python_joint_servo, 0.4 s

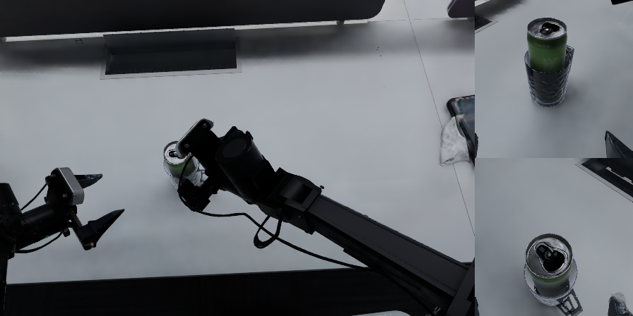R joints 50 101 82 -14 1 -1, 358 93 205, 54 61 -57, 75 -67 0, 87. L joints 26 83 54 -45 67 74, 316 280 159, 50 -77 -40, -83 -55 2, 87. Camera 67 21 864, 40 -1 -91, -6 -100 -2
right.servo_j([0.877, 1.765, 1.435, -0.247, 0.022, -0.022])
right.gripper.move(0.087)
left.servo_j([0.449, 1.446, 0.936, -0.777, 1.165, 1.283])
left.gripper.move(0.087)

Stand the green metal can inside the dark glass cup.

right.servo_j([0.880, 1.774, 1.439, -0.260, 0.030, -0.013])
right.gripper.move(0.088)
left.gripper.move(0.088)
